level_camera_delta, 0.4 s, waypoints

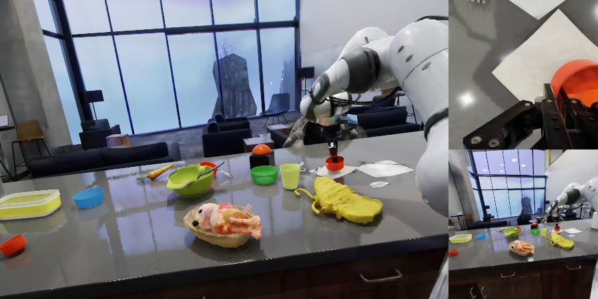R 451 377 1071, 14 99 4, -42 10 -90, 4. Camera 425, -3 25 97, 99 11 0

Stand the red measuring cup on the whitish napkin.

R502512509501503498496
